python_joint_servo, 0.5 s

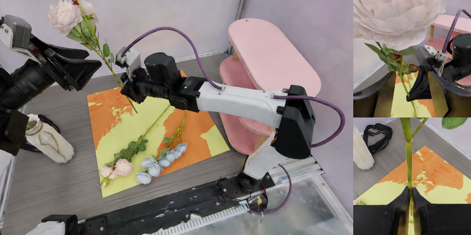R joints 45 86 71 1 -4 -4, 333 45 278, 63 74 -24, 77 -64 5, 3. L joints -17 64 70 6 41 -9, 296 96 445, 52 -84 16, -85 -52 2, 49. Camera -124 -3 736, 55 -15 -82, -28 -96 0
right.servo_j([0.786, 1.505, 1.246, 0.016, -0.073, -0.075])
right.gripper.move(0.003)
left.servo_j([-0.295, 1.116, 1.218, 0.109, 0.713, -0.156])
left.gripper.move(0.049)

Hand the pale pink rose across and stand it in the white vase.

right.servo_j([0.799, 1.453, 1.247, 0.070, -0.041, -0.051])
right.gripper.move(0.000)
left.gripper.move(0.050)
